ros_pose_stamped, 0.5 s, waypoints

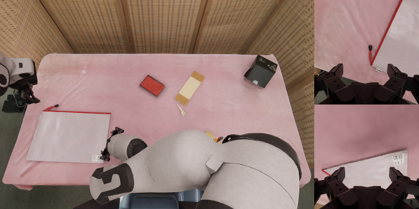R 347 193 62, 18 50 -85, -94 34 0, 85. L 538 517 152, 0 2 -100, -92 -38 -1, 85. Camera 237 -19 870, 35 0 -94, 4 -100 2
right_pose: {position: {x: 0.3468, y: 0.1932, z: 0.0625}, orientation: {x: -0.551, y: 0.788, z: 0.159, w: 0.225}}
right_gripper: {position: 0.0850}
left_pose: {position: {x: 0.5379, y: 0.5171, z: 0.1517}, orientation: {x: -0.831, y: 0.556, z: 0.003, w: 0.008}}
left_gripper: {position: 0.0850}

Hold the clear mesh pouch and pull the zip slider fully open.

right_pose: {position: {x: 0.3372, y: 0.1438, z: 0.0858}, orientation: {x: -0.562, y: 0.785, z: 0.150, w: 0.211}}
left_pose: {position: {x: 0.5302, y: 0.5096, z: 0.1646}, orientation: {x: -0.827, y: 0.563, z: -0.002, w: 0.000}}
left_gripper: {position: 0.0846}
